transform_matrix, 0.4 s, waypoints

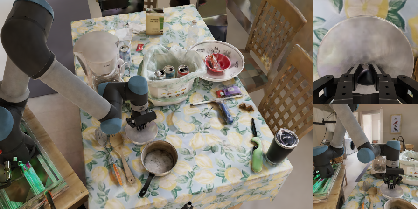R 491 -202 63, 0 0 -100, -96 29 0, 18. Camera 69 -816 1141, 41 48 -78, 77 -64 0
matrix: -0.292 -0.957 -0.004 0.491 -0.957 0.292 0.004 -0.202 -0.003 0.004 -1.000 0.063; gripper: 0.018

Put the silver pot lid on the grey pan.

matrix: -0.292 -0.956 -0.002 0.492 -0.956 0.292 0.003 -0.203 -0.003 0.003 -1.000 0.116; gripper: 0.000
